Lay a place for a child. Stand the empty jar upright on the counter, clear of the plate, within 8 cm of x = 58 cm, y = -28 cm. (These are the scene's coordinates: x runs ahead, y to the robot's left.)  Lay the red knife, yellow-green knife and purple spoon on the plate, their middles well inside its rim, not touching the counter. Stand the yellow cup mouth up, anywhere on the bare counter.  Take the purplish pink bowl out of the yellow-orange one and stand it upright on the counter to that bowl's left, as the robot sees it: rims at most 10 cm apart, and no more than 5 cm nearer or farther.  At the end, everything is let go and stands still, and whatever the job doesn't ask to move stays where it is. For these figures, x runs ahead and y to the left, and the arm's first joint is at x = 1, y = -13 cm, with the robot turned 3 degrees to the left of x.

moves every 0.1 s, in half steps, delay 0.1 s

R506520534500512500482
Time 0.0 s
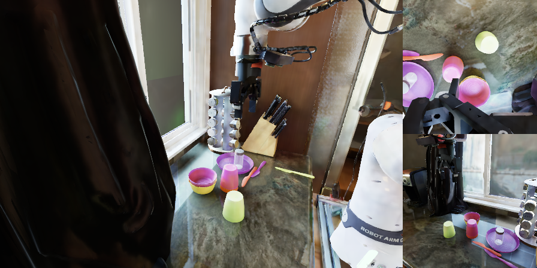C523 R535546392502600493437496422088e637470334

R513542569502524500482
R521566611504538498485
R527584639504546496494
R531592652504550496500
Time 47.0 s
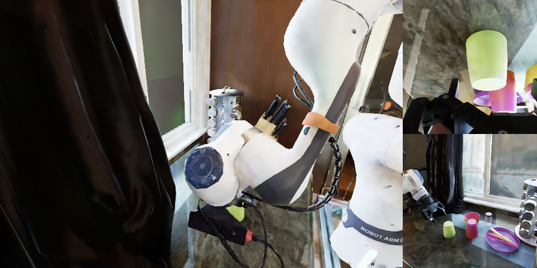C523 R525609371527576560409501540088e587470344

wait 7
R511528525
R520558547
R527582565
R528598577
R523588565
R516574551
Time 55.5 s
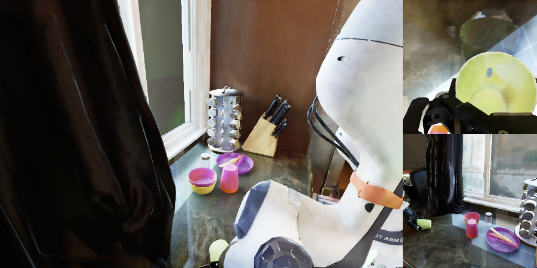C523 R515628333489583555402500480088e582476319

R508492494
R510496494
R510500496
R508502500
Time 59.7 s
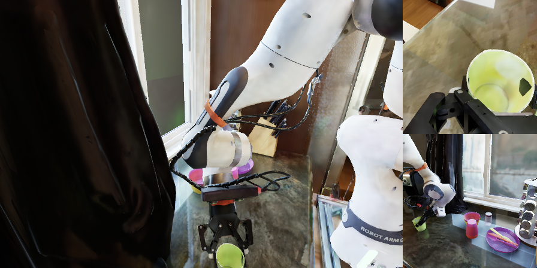C523 R518620325510567426401501488065e570478335

R490500498
R494500498
hold
hold
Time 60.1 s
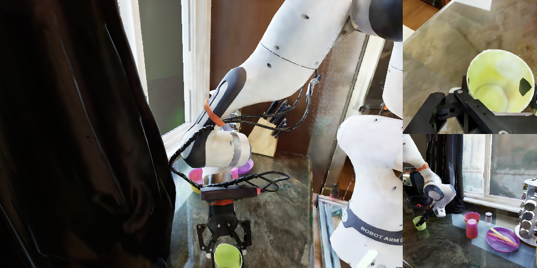C523 R517620325508566425401500489065e570479335

hold
hold
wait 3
R500500500500500500524
R500500500500500500524
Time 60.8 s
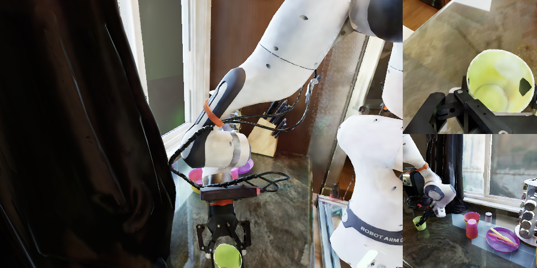C523 R517620324508565425401500489065e570479335

R500500500500500500524
R500500500500500500517
R499468518500500500508
R496436536
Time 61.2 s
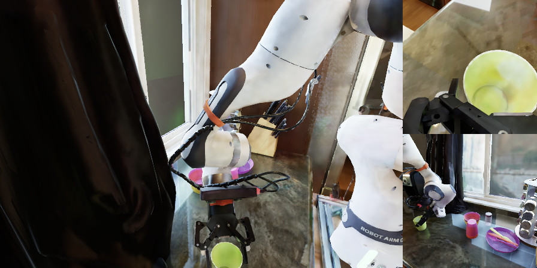C523 R517620325508566425401500489088e571478336

R497404560502502498460
R498380574504506498460
R501392598520522497460
R505414614532536498460
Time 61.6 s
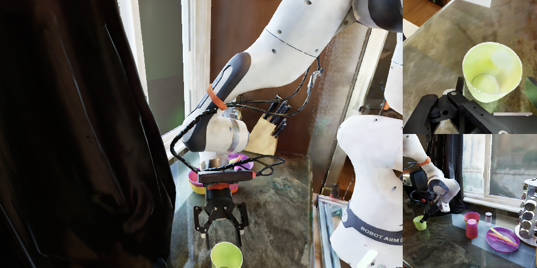C523 R515610337508569428400501490066e579474343

R510442629546550498467
R516458625550556500476
R516464623552558502486
R512466623552560506500
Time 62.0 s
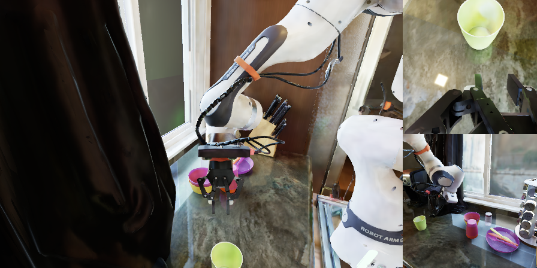C523 R516605361496587451401504515032e598468356

R506468626554560509500
R504472632556558509500
R501478638558558507500
R501486644560556505500
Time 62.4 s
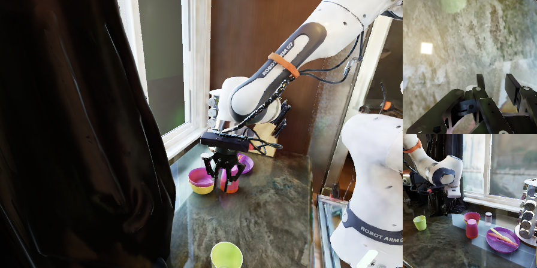C523 R517602381486596478408496540032e611467361

R500496630552550504500
R496504618544542502500
R492522580530528501500
R488534547518516501500
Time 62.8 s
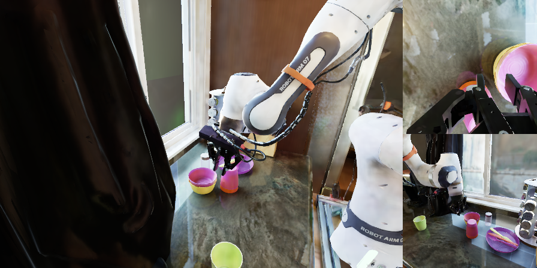C523 R518601402483598507421483558032e611466358

R483528521510508502500
R482518509506502502500
R482506503
R484498499
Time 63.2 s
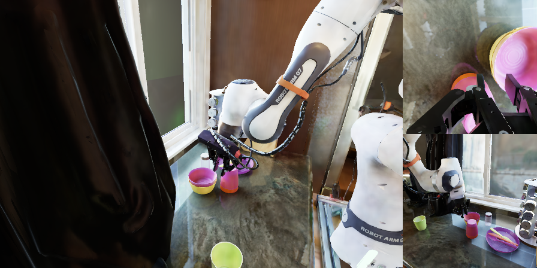C523 R518606406485598512423480561032e605467358

R486494497
R486494495
R490496496
R492496496
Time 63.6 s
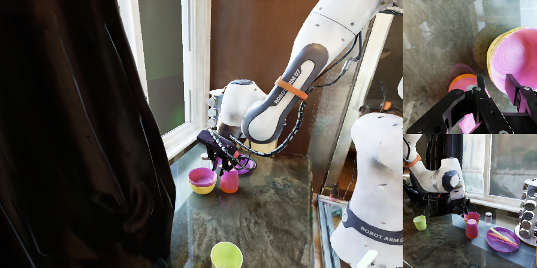C523 R516605406484598513424479561032e604467358

R496498498
hold
hold
hold
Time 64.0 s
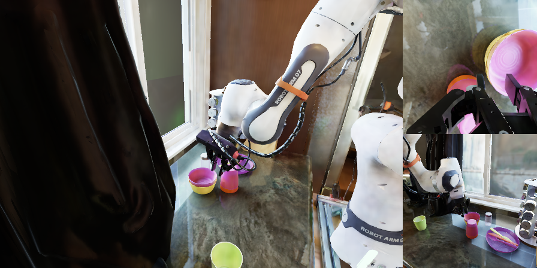C523 R516605406483598514424478561032e603467358

R494528504
R490556510
R487572511
R491580516
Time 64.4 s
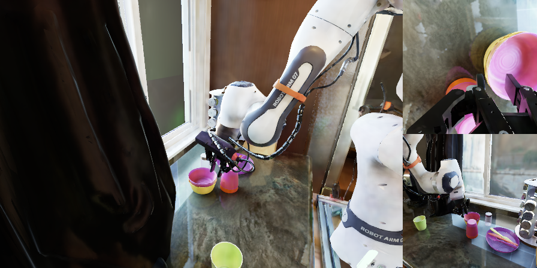C523 R514609406482597513425478562032e598468357

R493570520
R493554520
R493534516
R495518514
